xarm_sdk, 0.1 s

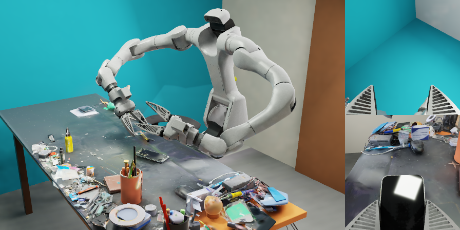R 275 -21 146, -18 74 -65, 98 12 -13, 73. L 356 156 298, 56 -77 31, -65 -18 74, 90. Base. Camera 1067 1443 830, -52 -78 -34, -83 55 0
right.set_servo_cartesian([275.4, -21.3, 146.5, -168.9, -48.3, 88.8])
right.set_gripper_position(515)
left.set_servo_cartesian([355.7, 155.6, 298.5, 67.3, -37.2, 49.9])
left.set_gripper_position(638)
base.move(0.0, 0.0, 0.0)

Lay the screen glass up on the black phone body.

right.set_servo_cartesian([265.6, -23.6, 125.7, -173.6, -42.6, 96.6])
right.set_gripper_position(481)
left.set_servo_cartesian([356.6, 156.7, 300.5, 67.2, -37.4, 50.1])
left.set_gripper_position(642)
